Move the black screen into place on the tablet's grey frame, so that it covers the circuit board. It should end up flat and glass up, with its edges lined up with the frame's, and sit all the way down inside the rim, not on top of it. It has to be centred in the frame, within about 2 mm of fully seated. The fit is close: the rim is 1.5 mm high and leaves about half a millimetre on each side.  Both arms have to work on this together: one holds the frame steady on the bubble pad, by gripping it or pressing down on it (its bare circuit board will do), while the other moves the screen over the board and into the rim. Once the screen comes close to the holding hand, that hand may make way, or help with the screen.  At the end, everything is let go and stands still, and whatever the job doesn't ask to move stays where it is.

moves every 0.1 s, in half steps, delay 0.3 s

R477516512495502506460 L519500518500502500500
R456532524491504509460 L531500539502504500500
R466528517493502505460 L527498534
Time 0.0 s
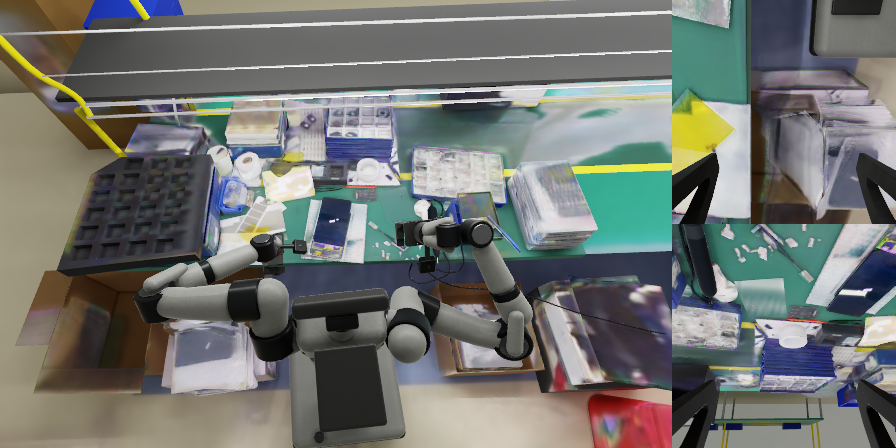C562 R550738369492584554401498488089e600732289 L443787365500600499509499400089e394699307

R466526517495500506460 L523496538504502502500
R456536522491504509460 L528498543502502502500e524504548
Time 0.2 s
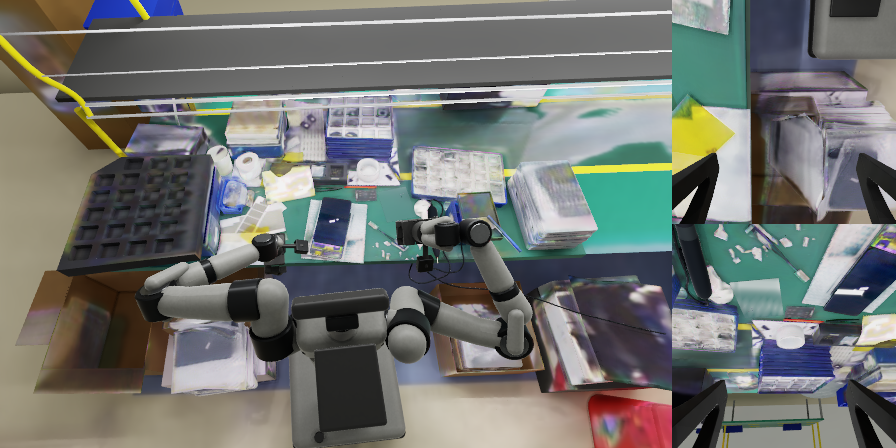C562 R547739370490585552401495489066e600732290 L445787366500600498508498400089e395700309

R446544523489502509475 L540500552502504502500e529508557
R446542523491502509500 L546498550504508500500
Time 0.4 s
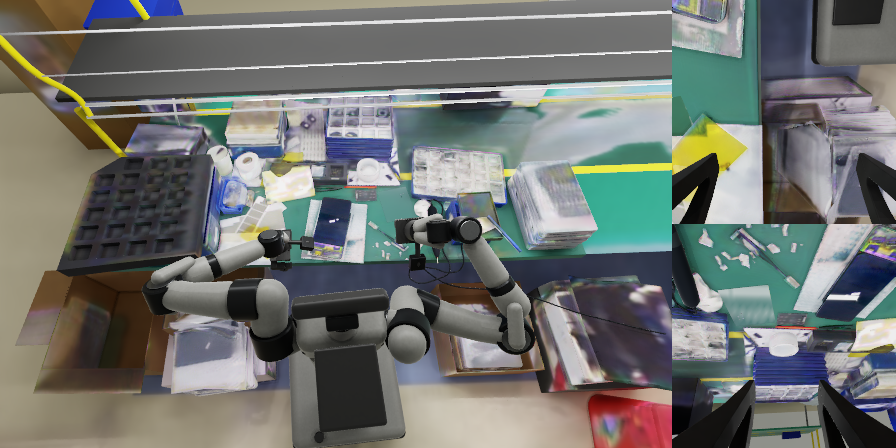C562 R543742373487585550401492489025e601730293 L449787369500600498506498400089e396702314

R446546523491504509500 L544498552504506500500
R448548520489502509500 L540500548502504500500
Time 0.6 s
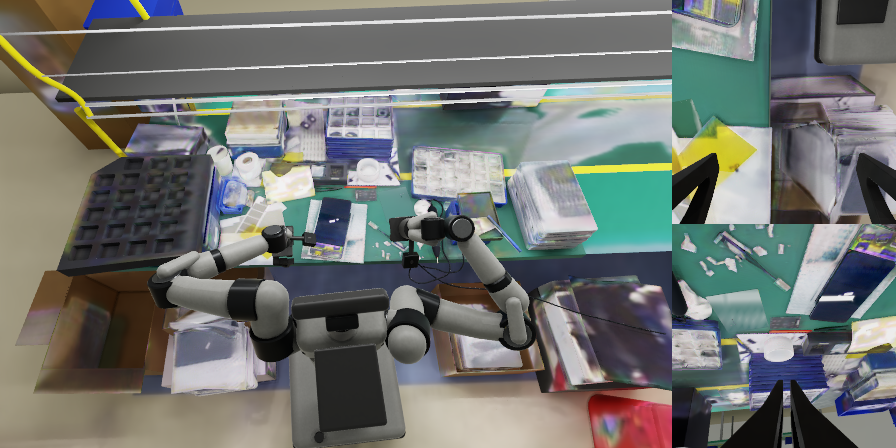C562 R539746375485587547401488491002e602728295 L451787373500600498505498400089e398703317

R448550518489502509500 L542500550502504500500
R448554518489502509500 L542500552502506502500
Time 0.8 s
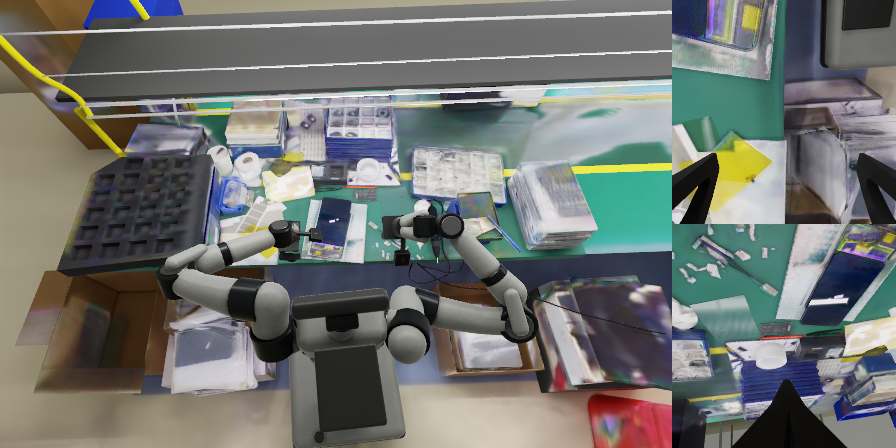C562 R533750377482587545402484492000e602725299 L456787377500600499502499400089e401704323

R448554516489502509500 L540500552502506502500
R451556512489502509500 L544500552504506500500
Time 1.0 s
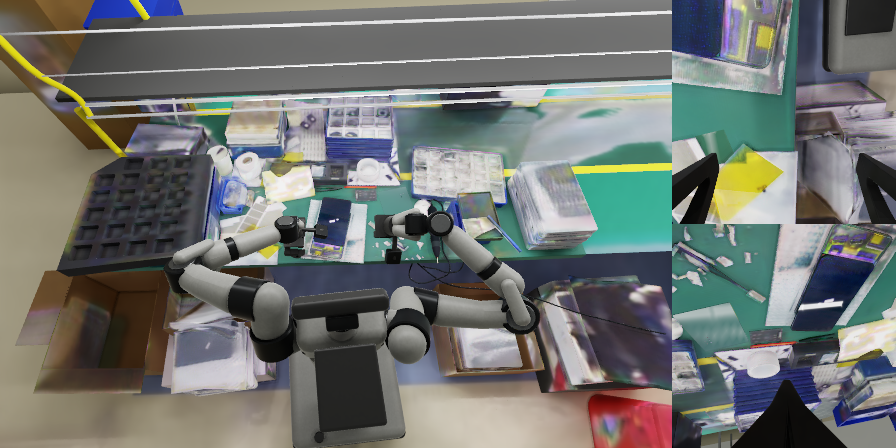C562 R528754380479588542402480493000e603722303 L461788381501600498500498400089e404706327

R453558514489504511500 L546502552504506498500
R453558514489504511500 L544504550502506498500
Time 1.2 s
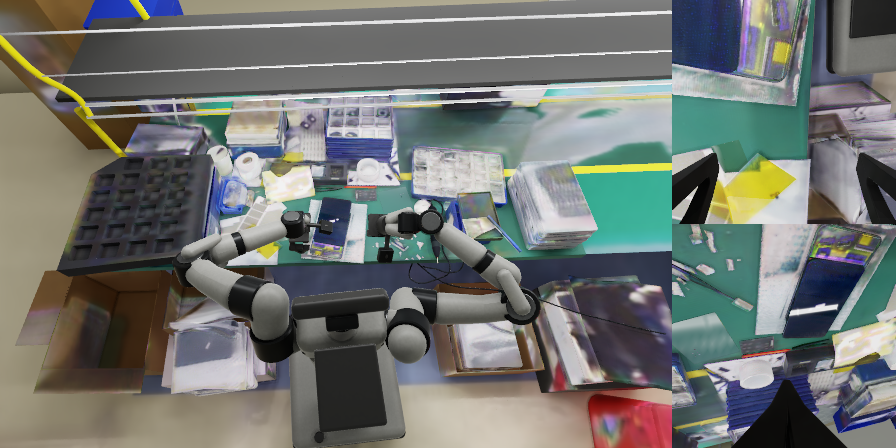C562 R521760382476589539403476495000e602717309 L465789387499600498498498400089e408708333

R453560510489502509500 L544504548502506500500
R453562508489502509500 L546506548502506500500
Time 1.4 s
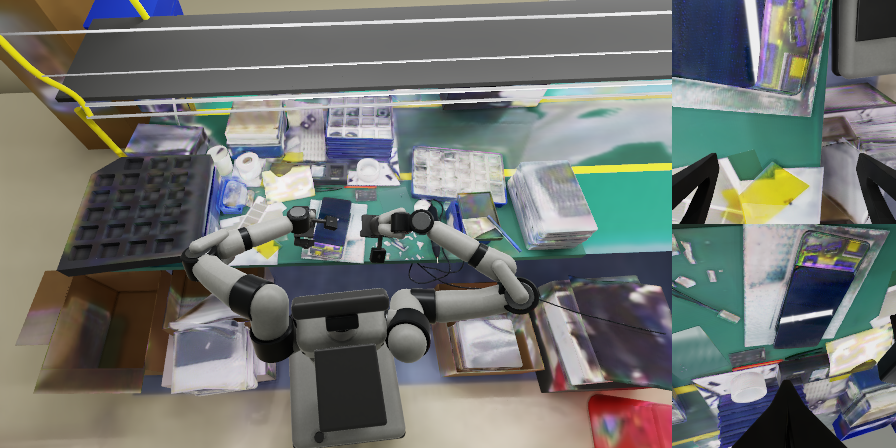C562 R516765383472589536404471497000e601715314 L470789392500600499496499400089e412710336

R455564506487504509500 L546504548502506500500
R457566504487504511500e468468563 L546504548502506500500
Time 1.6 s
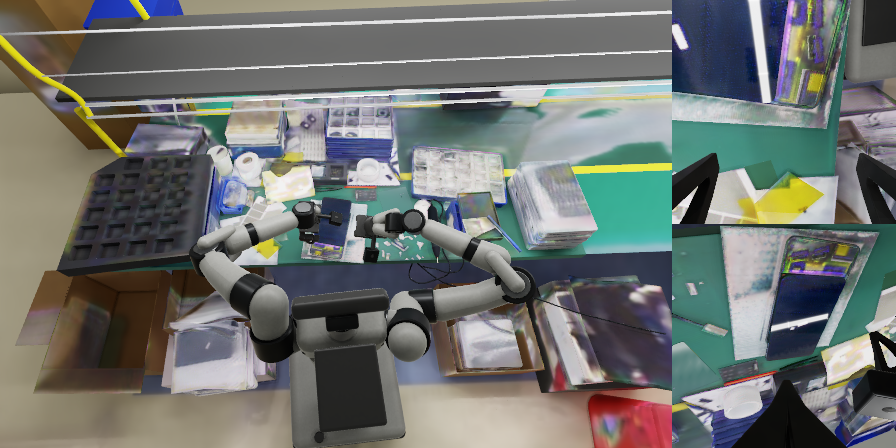C562 R513768385470589534405468499000e600713318 L473789395500600499494499400089e415711339

R458568502489502511500e462466565 L546508548502506500500
R459558504491500509500 L546508546502506498500
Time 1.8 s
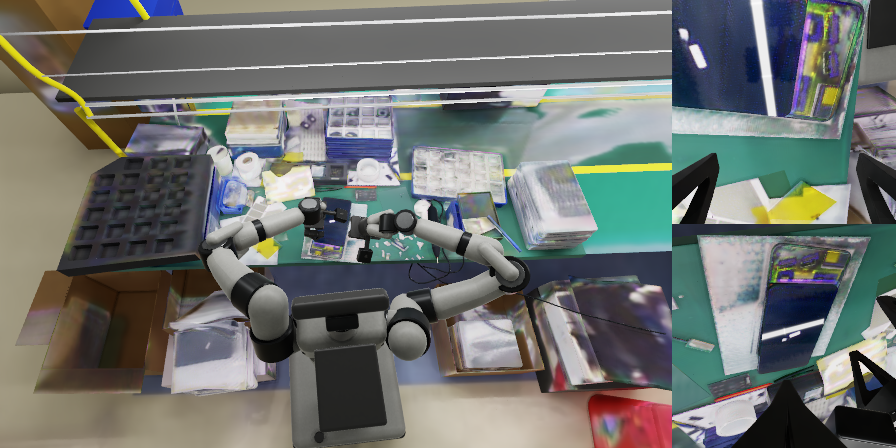C562 R507775386466589530407464501000e597711325 L478790401500600499492499400089e421713343

R459556504493500509500 L546508546502506498500
R468564497489504509500 L541512540500506500500
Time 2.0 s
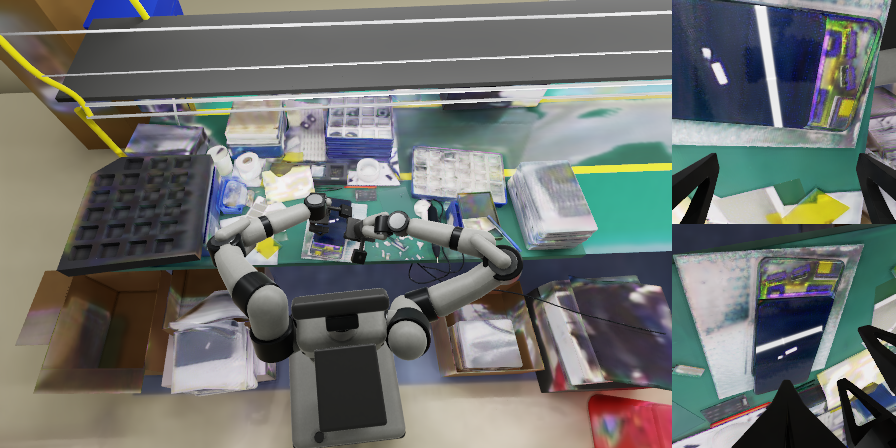C562 R503784386463589525408460506000e593708331 L482791405499600499489499401089e425714346

R471562487489502507500e460494547 L535512535
R478548494493502507500e460482545 L530508529500504498500
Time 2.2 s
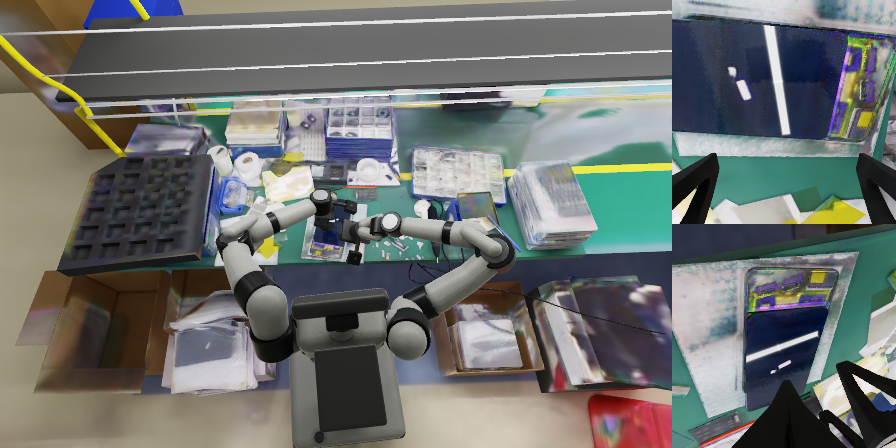C562 R499787388460588525410457506000e590708336 L487792410500600500487500401089e430716348

R484532499496502504500 L522508524
R486522501498502504500 L514508519
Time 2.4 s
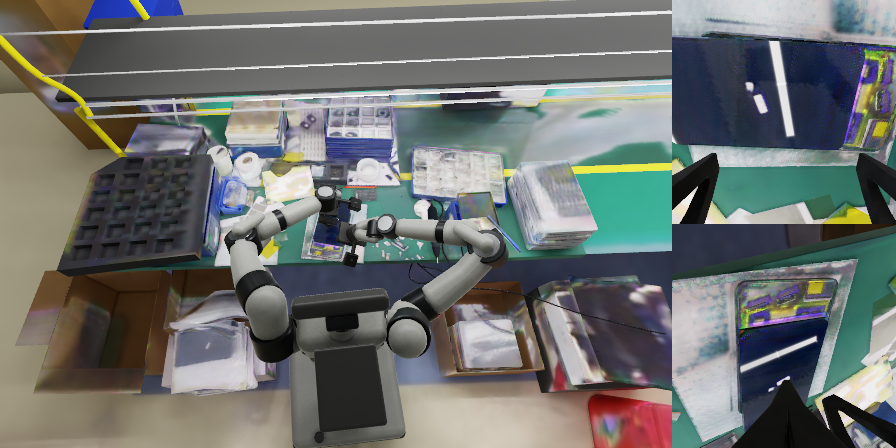C562 R496794386457588521411454508000e586708341 L490793414499600500485499401089e435717350

R492522499498502504500 L511508515500502500500
R493522493e472480526 L509506513
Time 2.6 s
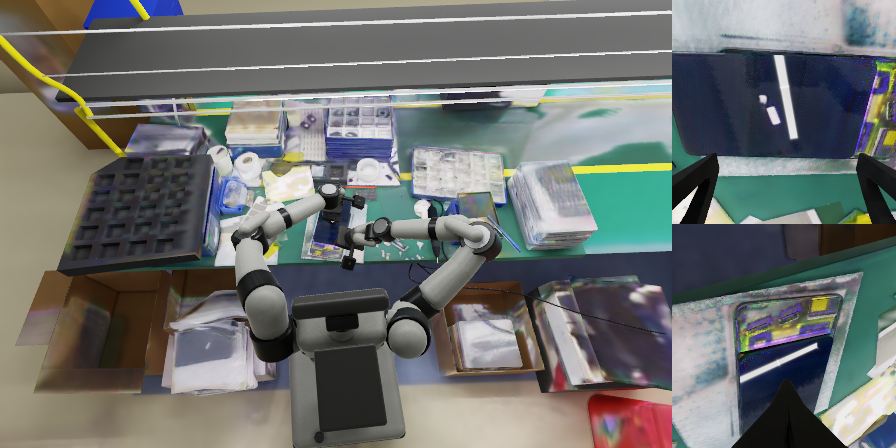C562 R494797386456588520412454509000e583707344 L493794416500600500484500401089e438718351

R494518497498502504500e463468529 L507504513
R496512500 L505502510
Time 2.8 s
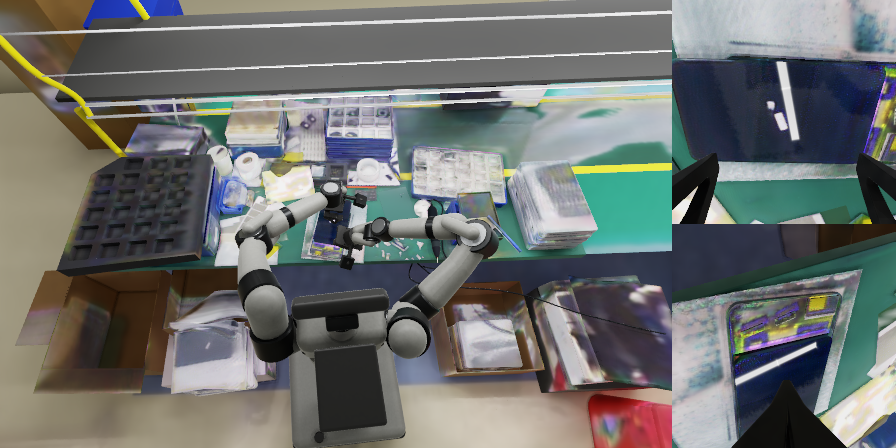C562 R494798386455587520412453510000e582707345 L494794417500600499484499401089e440718352

R494510497498500502500 L505502508
R496512498e481490514 L505504508
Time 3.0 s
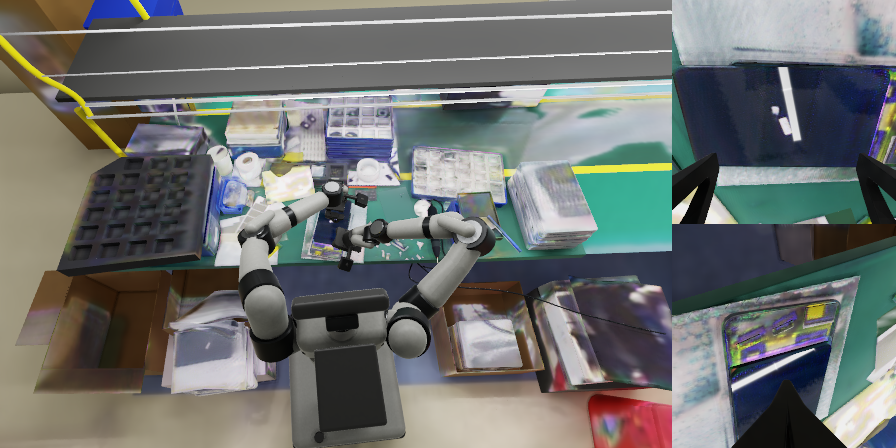C562 R493801386454587519413452511000e579705348 L495795418500600499483499402089e441719352

R496512498e479488516 L503504510502500500500
R498512496 L501504508
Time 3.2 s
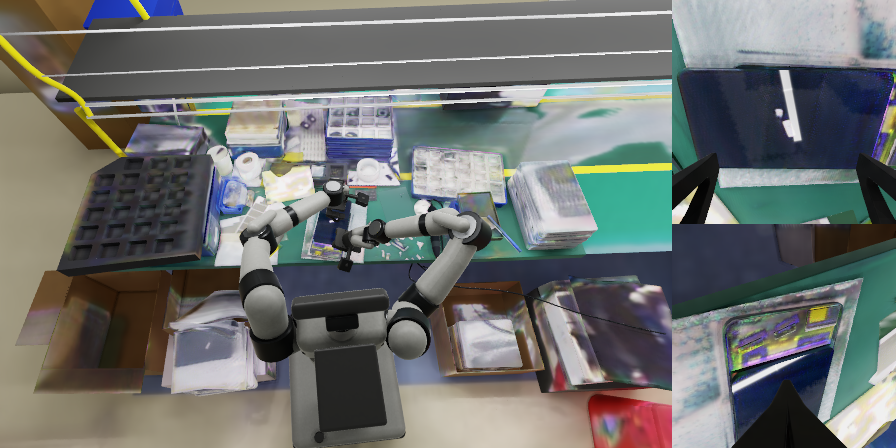C562 R492801386454587519413451511000e577704349 L496795419500600499483499402089e442719353

R498504498 L499502506
L497502506
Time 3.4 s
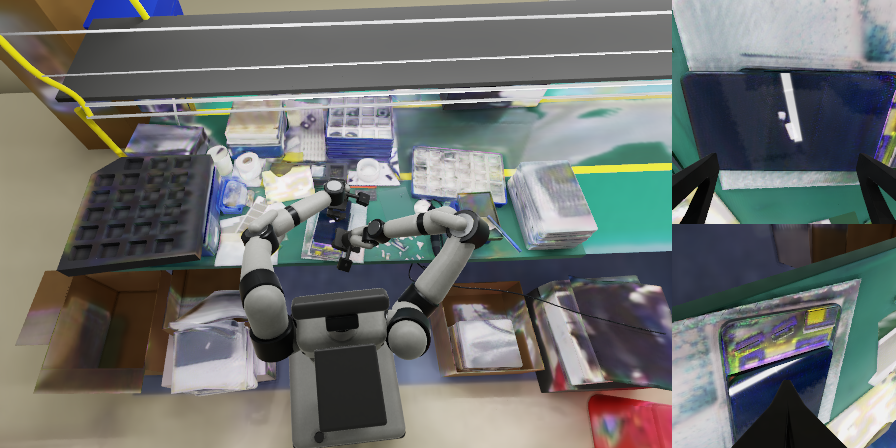C562 R492803386453586518414451511000e575703350 L497795419500600499482500402089e443719353

L495500506
L495500506
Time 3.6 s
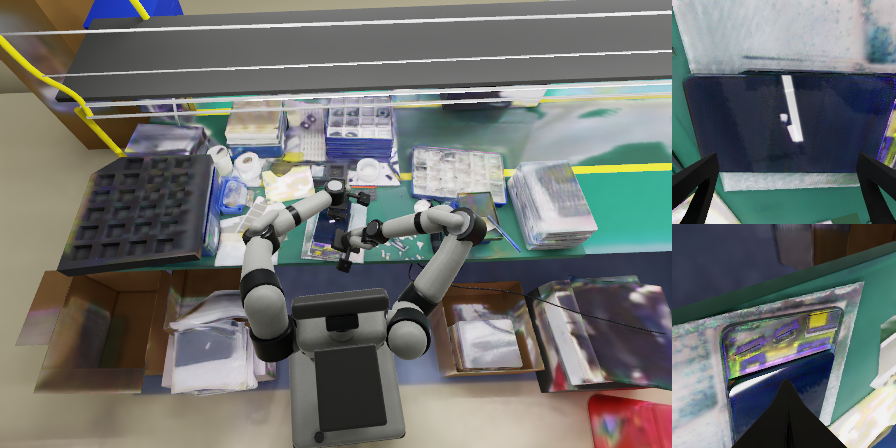C562 R491803386453586518414451511000e574702351 L497795419500600500482500402089e444719353

L496500504
L496502504
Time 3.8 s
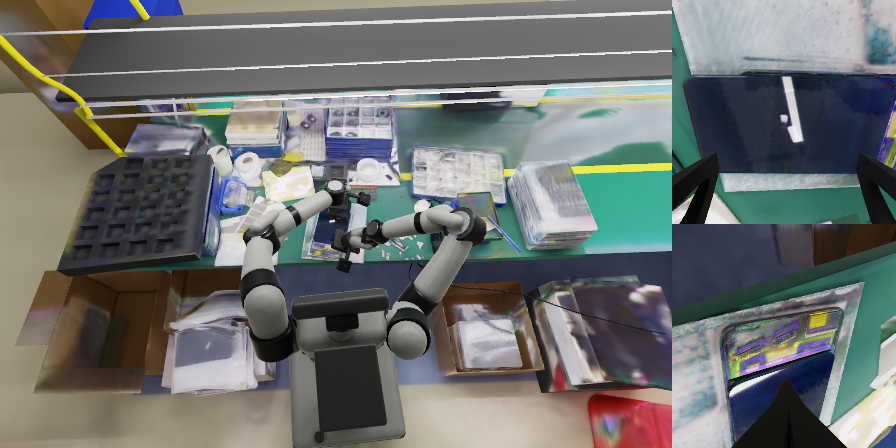C562 R491803386453586518414451511000e574702351 L497795420500600500482500402089e444719353

hold
hold
hold
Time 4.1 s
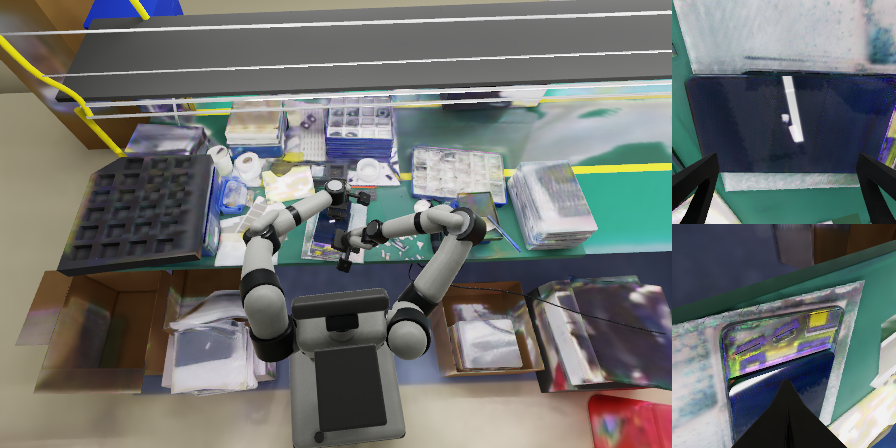C562 R491803386453586518414451511000e574702351 L497795420500600500482500402089e444719353

hold
Le492528495
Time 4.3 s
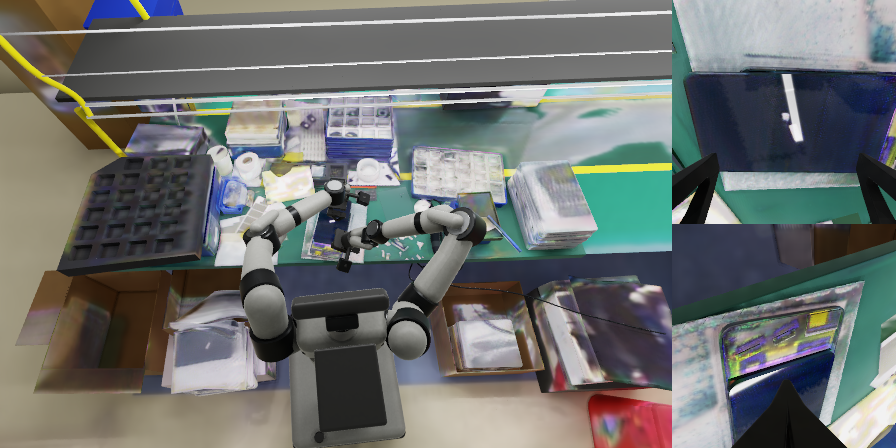C562 R491803386453586518414451511000e574702351 L497796420500600500483500402089e444719353

Le487556489
L507504489e489574485
L499510490e494578479
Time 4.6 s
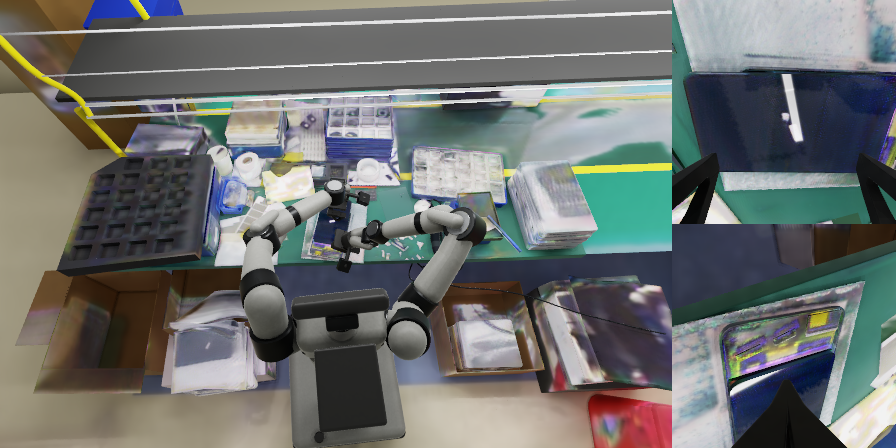C562 R491803386453586518414451511000e574702351 L496795421500600501483500402089e444720353

L496504496e500582476
L500496498e508586473
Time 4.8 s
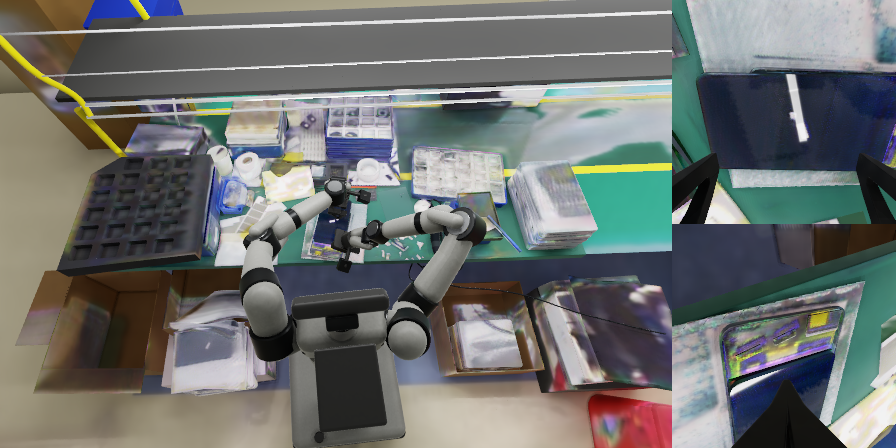C562 R491803386453586518414451511000e574702351 L498795421500600501481501402089e443727352

L498498498e515586471
L499500494
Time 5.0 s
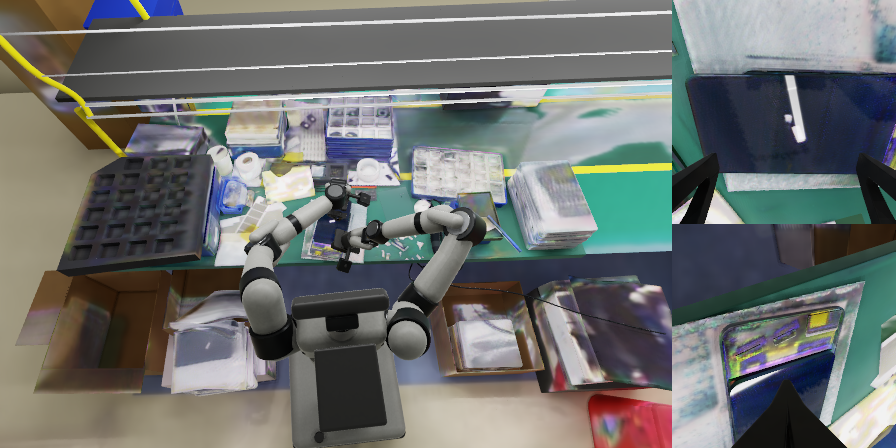C562 R491803386453586518414451511000e574702351 L497796421499600501482501402089e443731350

L490500499
L484496505e505532486
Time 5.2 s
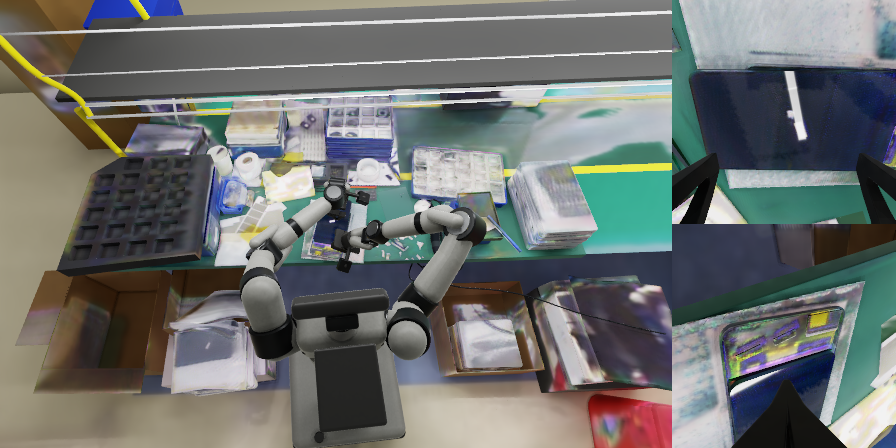C562 R491803386453586518414451511000e574702351 L497796421500600501482501402089e443737349

L490496505e507528489
L496502500
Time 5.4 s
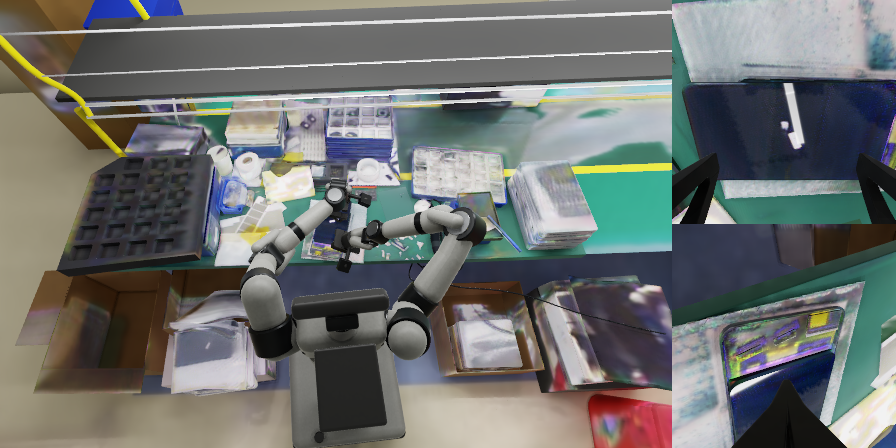C562 R491803386453586518414451511000e574702351 L498797419501600499481500402089e444740348

hold
L496496502
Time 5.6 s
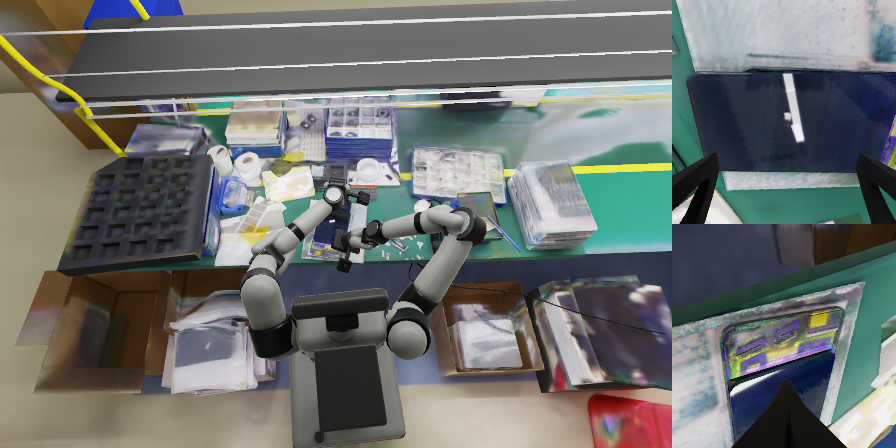C562 R491803386453586518414451511000e574702351 L496795421500600500483500401089e444741347

L498496504
hold
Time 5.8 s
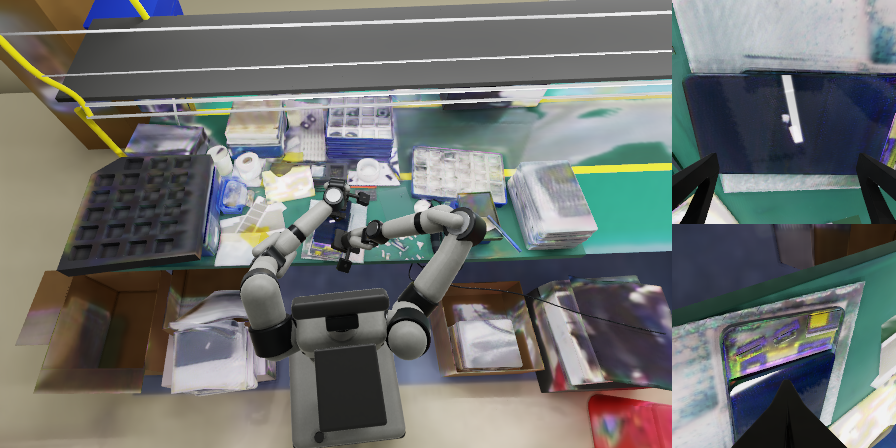C562 R491803386453586518414451511000e574702351 L496796420500600500483500402089e444743347

hold
hold
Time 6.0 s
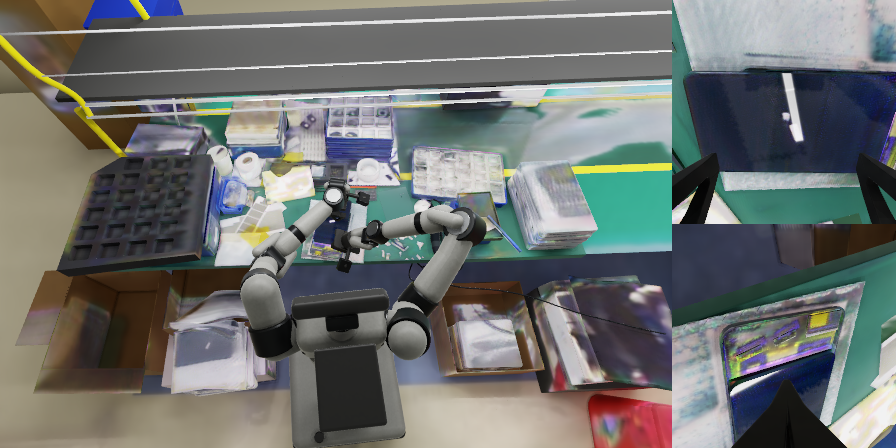C562 R491803386453586518414451511000e574702351 L496796420500600500483500402089e444743347

hold
hold
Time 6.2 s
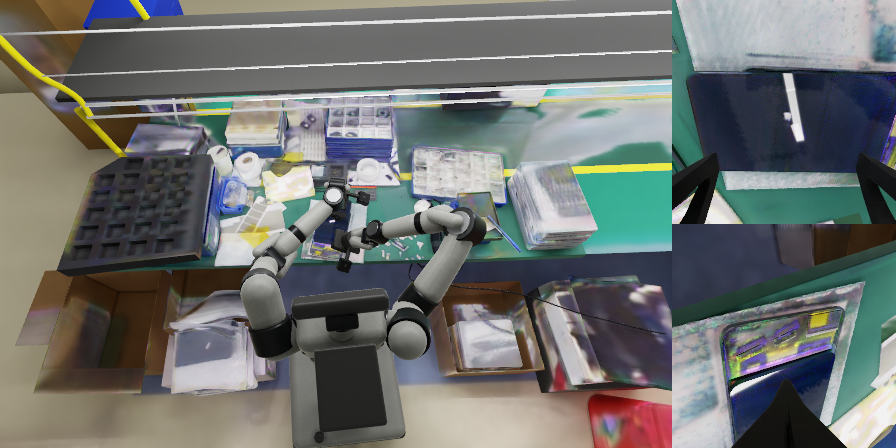C562 R491803386453586518414451511000e574702351 L496796420500600500483500402089e445743347

R500514496498502500500 L494512526500502500500
R503526492498504498500 L490524549
R503536490498504496500 L487540559
R503536494499504494500 L493542554500502500500e546454528
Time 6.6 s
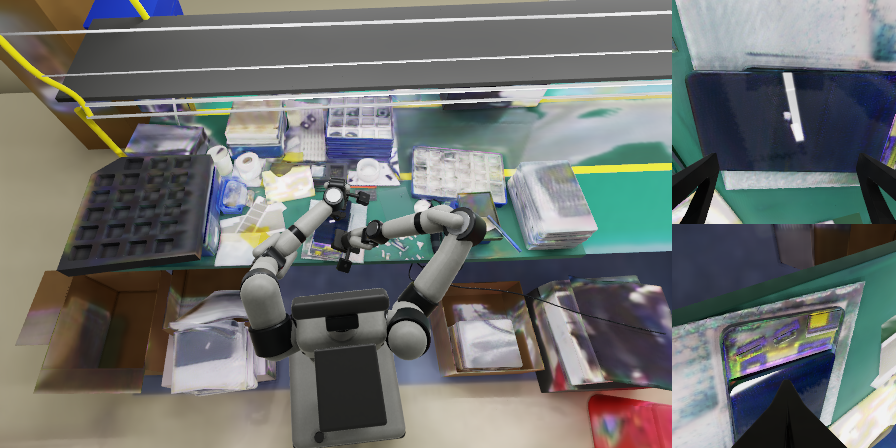C562 R491804385453586518414451512000e574703351 L496796422500600500481500402089e446743347

R502532498499504494500e479508514 L502536544e550446528
R502520500e481500512 L503514530
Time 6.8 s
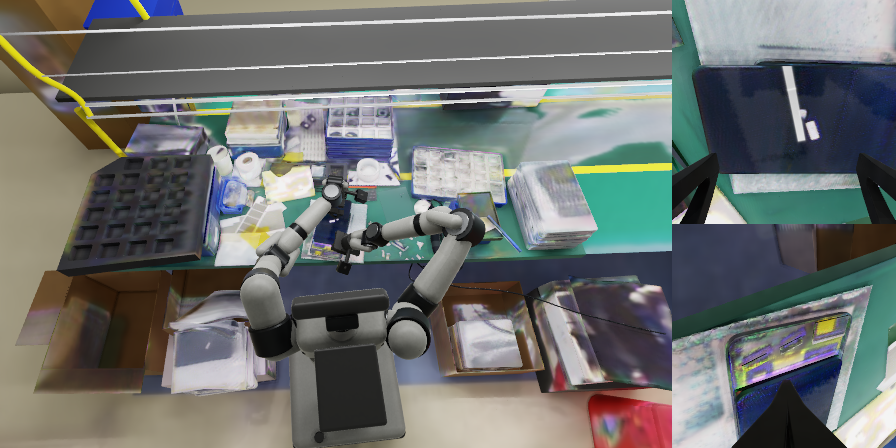C562 R492807384454587518414452514000e574705352 L494801427500600498482498402089e450741349

R500514502 L508512521504502498500
R499512506502500498500 L507522515
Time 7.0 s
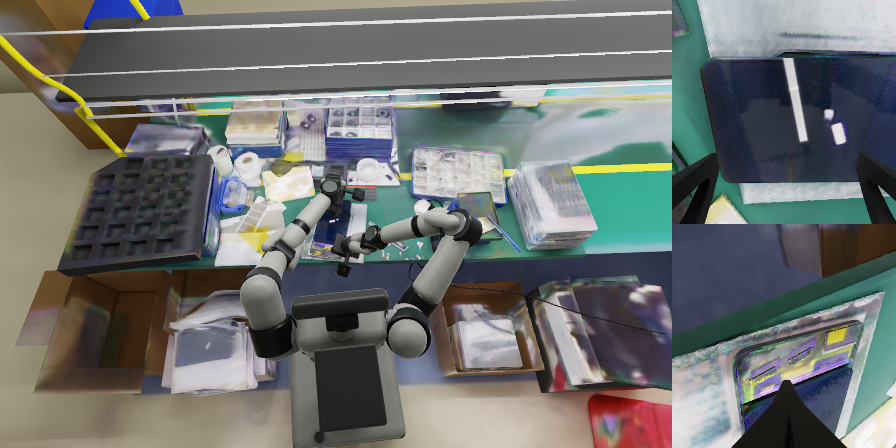C562 R492810384456588519413453516000e572706353 L493807431499600497481497402089e454738351

R502514504 L499528510
R500514500500502496500 L499524508e531476509
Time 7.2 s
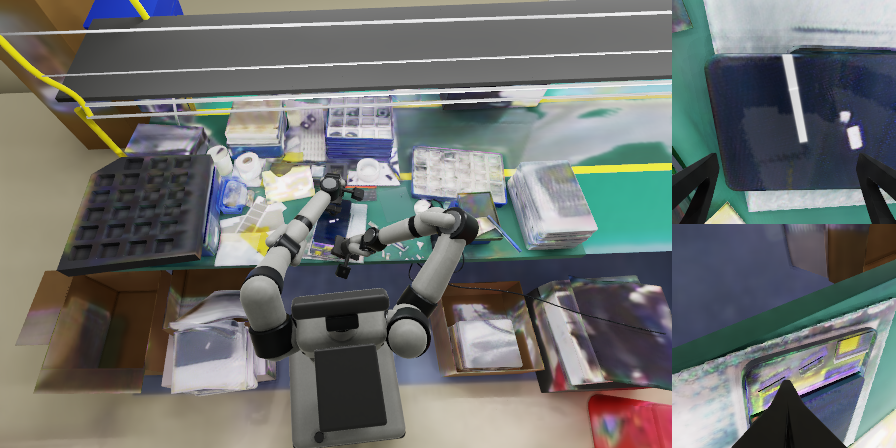C562 R492812383457588518413454516000e571706354 L494807433500600498481499402089e457735353

R500512502 L503518508e533476509
R500506504 L505506508
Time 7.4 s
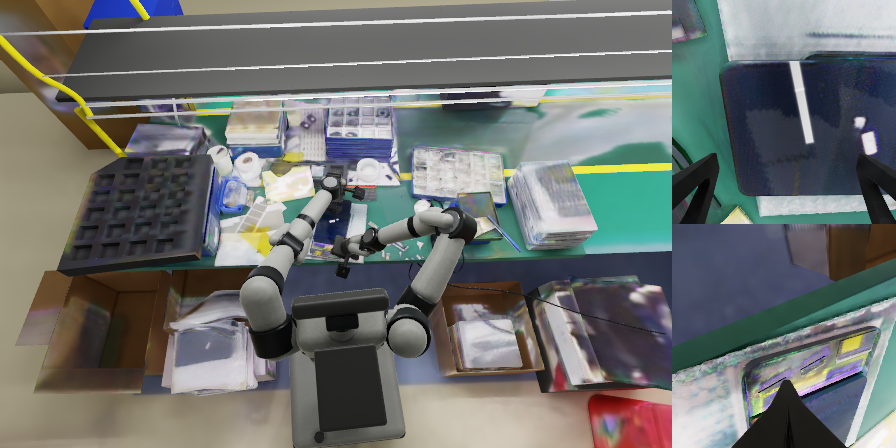C562 R492813384457588519413454516000e570707354 L493809434500600499480499402089e459734353

R500506504 L505502507
R500508504 L506504505502502500500
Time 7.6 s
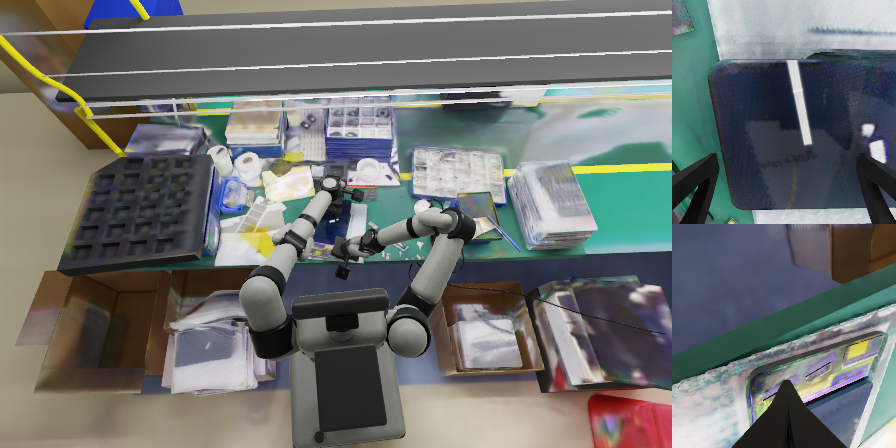C562 R492814383458589519412455517000e570707354 L493813434500600498481498402089e462733354

R500510504 L498510502
R500508504 L500512498
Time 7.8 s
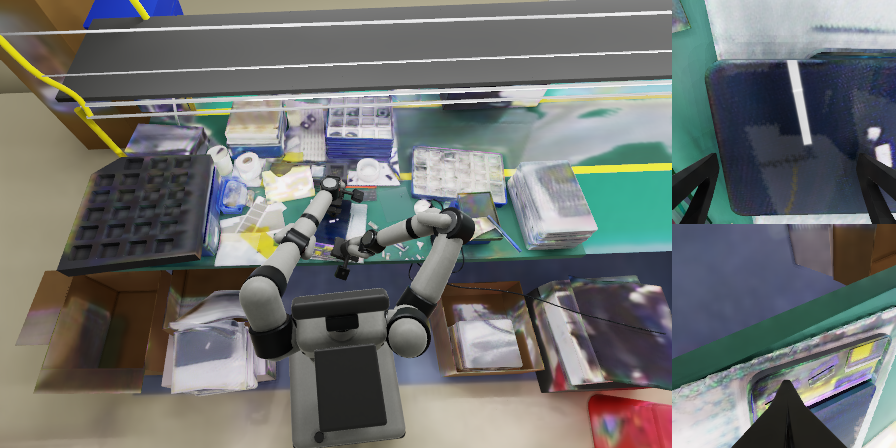C562 R492815383458589519412455517000e569708355 L493813435500600498481498402089e464731354

R504510500 L504512496
R508514499 L500510498
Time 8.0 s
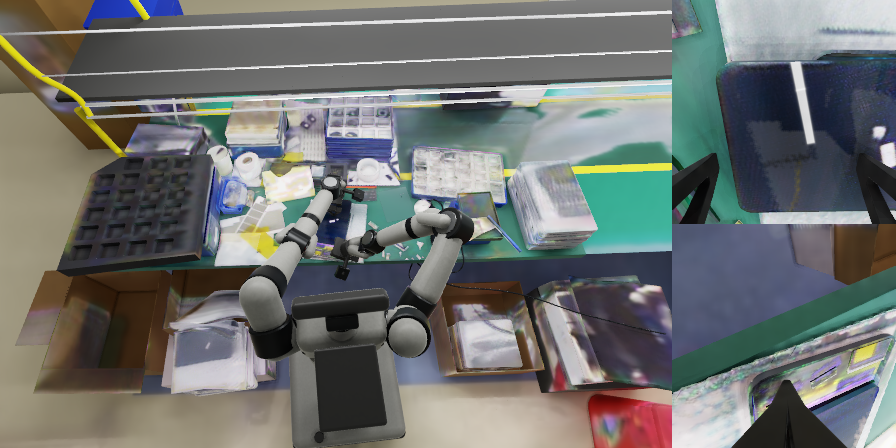C562 R492816383458589519412455517000e569708355 L493813436500600499481499402089e465731354

R508514497 L500506500
R508512497 L498504500
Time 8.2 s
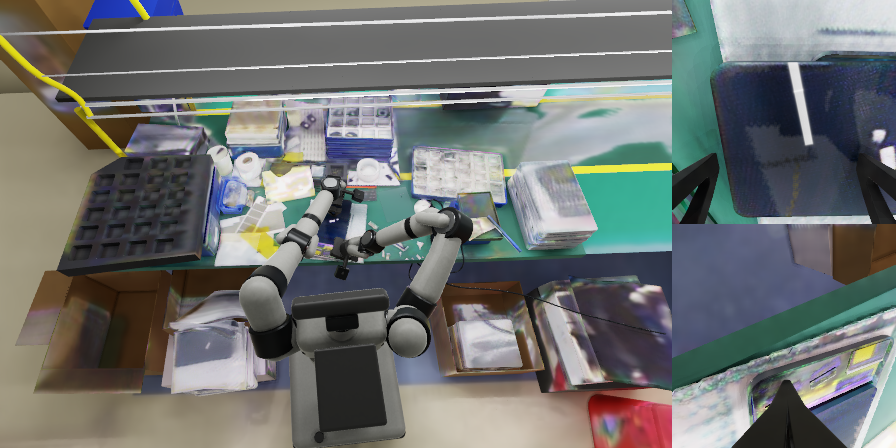C562 R491816384457588519413454517000e569708355 L493814435500600499480499402089e465731354

R508512497 L498504500
R508512497 L496502502
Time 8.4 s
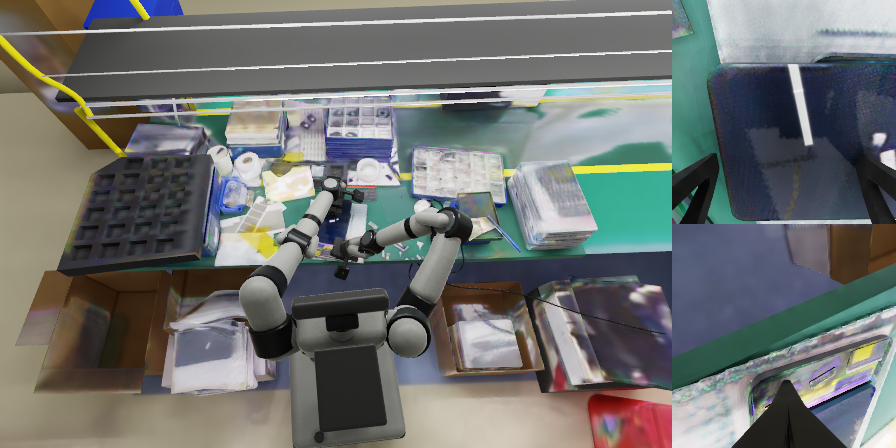C562 R491816384457588520413453516000e568708355 L493814435500600499480499402089e465732354

R508512497 L496502504
R508512497 L496502504
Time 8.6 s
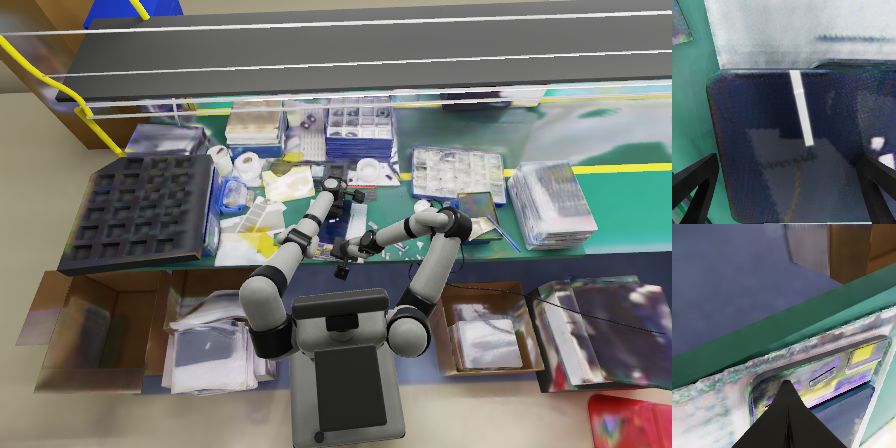C562 R491816384457588520413453516000e568708355 L494814435500600499479499402089e465732354

R508512497 L496502502
R508512497 L496504500
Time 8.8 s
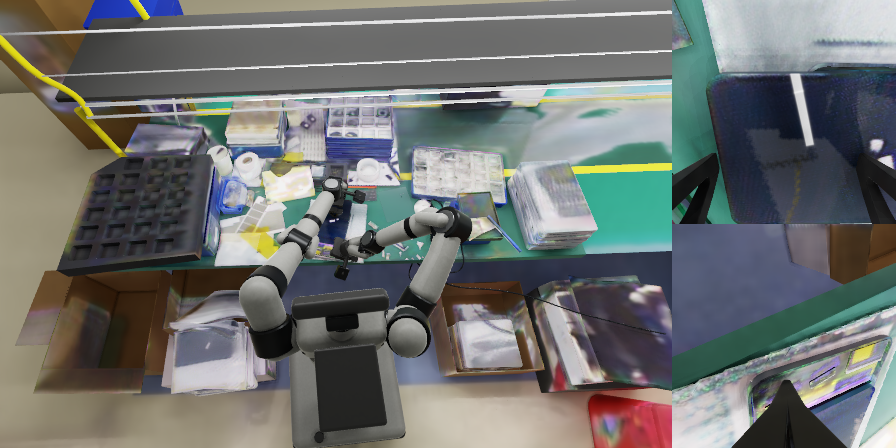C562 R491816384457588520413453516000e568708355 L494814435500600499479499402089e465732354

R508512497
R508512497
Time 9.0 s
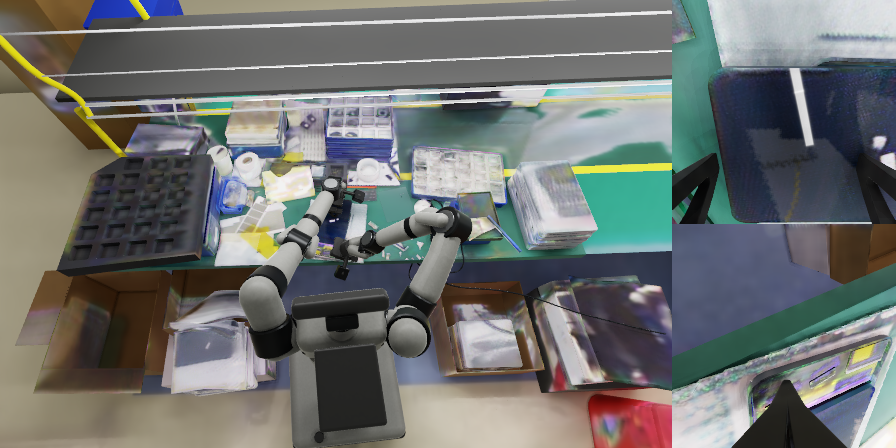C562 R491816384457588520413453516000e568708355 L494814435500600499480499402089e465732354

R508512497
R508512497
R508512497
R508512497
R508510497 L501504494496500500500
R508506497 L499506490494500501500
R508506497 L502508482492504501500
R510508499 L502506478494504501500
